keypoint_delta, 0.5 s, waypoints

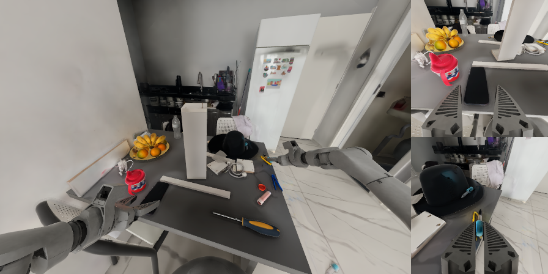R 438 496 634, -17 63 76, 98 0 22, 21. L -249 467 316, 17 64 75, 98 0 -22, 99. Base. Camera 524, 0 46 89, 100 0 0

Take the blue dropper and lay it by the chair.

R500476501522501504481501494 L500500500504500499495500501 B500500500
